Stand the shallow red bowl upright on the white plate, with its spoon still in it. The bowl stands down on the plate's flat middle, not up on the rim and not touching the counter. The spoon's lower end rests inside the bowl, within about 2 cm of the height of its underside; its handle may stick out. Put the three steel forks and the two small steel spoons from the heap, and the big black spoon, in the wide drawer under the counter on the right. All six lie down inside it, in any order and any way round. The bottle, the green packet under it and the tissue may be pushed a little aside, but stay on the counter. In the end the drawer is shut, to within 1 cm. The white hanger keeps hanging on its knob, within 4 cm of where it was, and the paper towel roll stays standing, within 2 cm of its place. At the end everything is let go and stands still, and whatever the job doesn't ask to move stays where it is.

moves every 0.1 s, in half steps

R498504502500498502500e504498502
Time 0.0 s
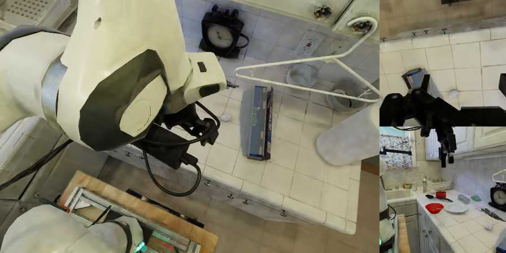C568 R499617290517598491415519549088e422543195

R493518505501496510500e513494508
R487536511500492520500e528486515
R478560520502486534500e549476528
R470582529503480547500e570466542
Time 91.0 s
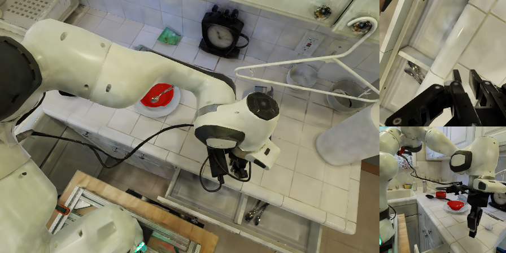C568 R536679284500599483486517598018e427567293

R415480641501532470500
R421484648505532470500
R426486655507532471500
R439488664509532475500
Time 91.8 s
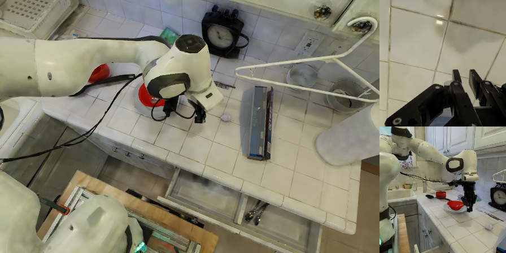C568 R511680333514599490517507598018e401579289

R489500702509534489500
R497504703509534491500
R498508705507532493500
R515520703506526497500
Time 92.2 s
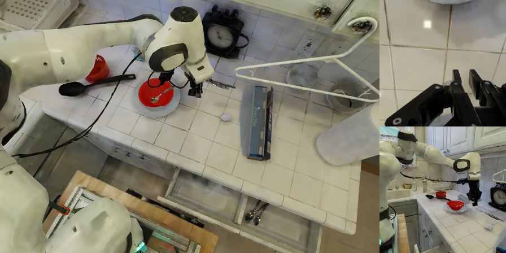C568 R509681360514599494530502595018e407586295

R529532703504520498500
R540558676502514500500
R545580650500510500500
R534590607496506500500
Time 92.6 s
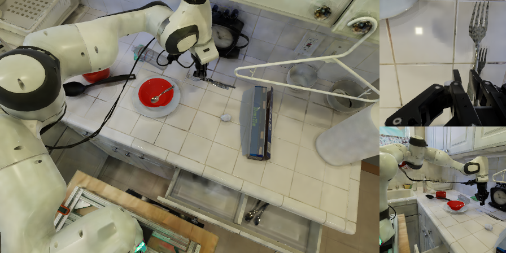C568 R515687382512599497536499593018e421594304

R518590573496504498500
R502570551494504495500
R489550539497504494500
R486526535499504494500
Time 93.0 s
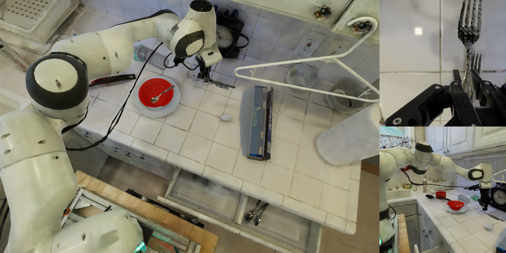C568 R518697387511599495536501593018e428602308

R484512530
R487506527
R489504525
R489504525
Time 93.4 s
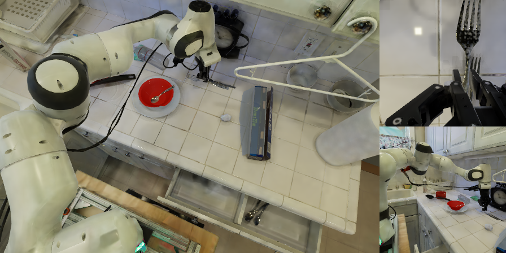C568 R517698387511599495536501593018e428603308

R489504523
R492504519
R497504512
R501504506
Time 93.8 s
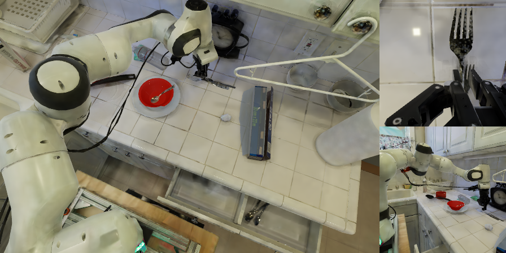C568 R515699390512599495537500593018e428604308

R504500500
R504496498
R502496498
R498496498
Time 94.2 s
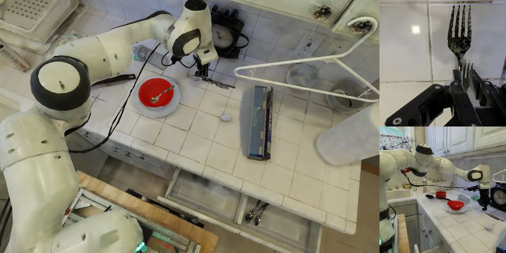C568 R516699390514599495538500593018e428606308

R496496498
R496498498
R496498498
R496498500
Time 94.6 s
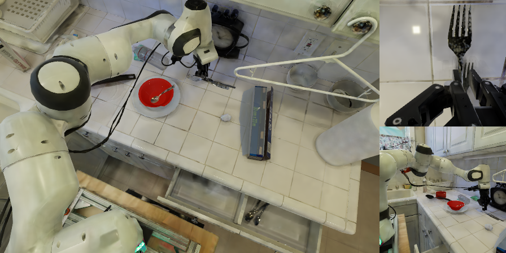C568 R516699390513599494538500593018e428606308

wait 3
R496504500
R496510500500496502500
R496514500
R496518500
R496524500
R498526500500494500500
R502522500500494500500
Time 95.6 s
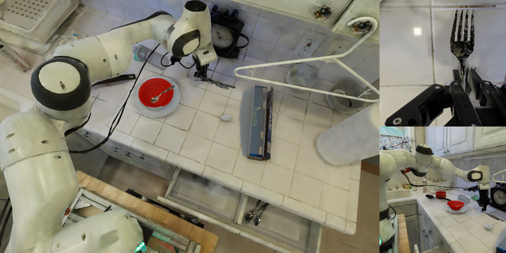C568 R515700390512599494538501593018e428606308

R504518500500494500500
R504512502500494500500
R504510504502494500500
R504510504502494500500
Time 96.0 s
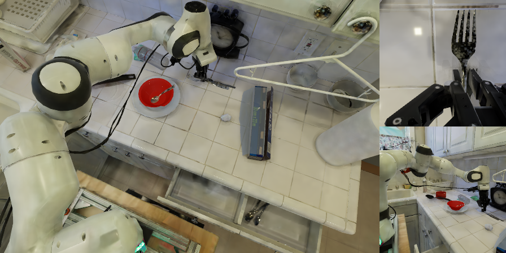C568 R515701390512599494538501593018e428606308

R504510502502494500500
R506510503
R508508503
R508504503
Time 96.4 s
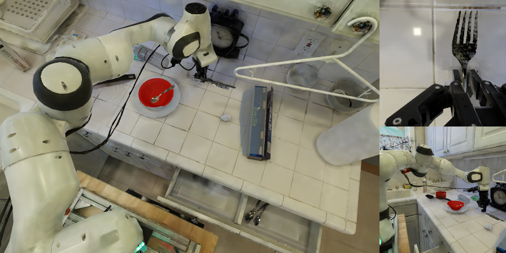C568 R515702390512599494535501593018e428607308

R506502503
hold
hold
R498500502500500500482
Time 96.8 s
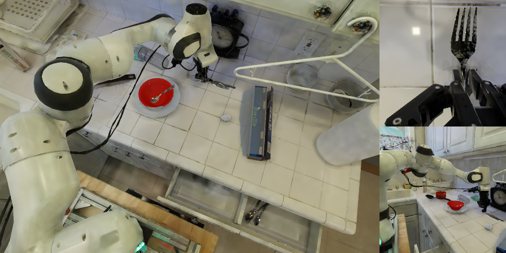C568 R516702390512599495535500594016e428607309

R498500502500500500482
R498500500500500500486
R498500500500500500493
R498500500500500500493
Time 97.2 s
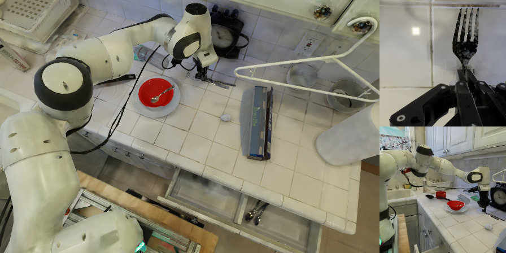C568 R516702390512599495535500594007e428606309

R500500500500500500493
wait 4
R500480500
R500460500
R498436496
R495414491
R486396478
